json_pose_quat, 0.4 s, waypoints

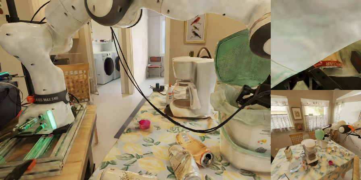R 703 -212 146, 3 54 -84, -76 56 33, 71. Camera 260 -633 383, 12 96 -27, 99 -14 -4
{"arm": {"position": [0.703, -0.212, 0.146], "rotation": [0.130, -0.396, 0.875, 0.247], "gripper": 0.071}}

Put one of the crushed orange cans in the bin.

{"arm": {"position": [0.702, -0.211, 0.148], "rotation": [0.131, -0.398, 0.874, 0.248]}}
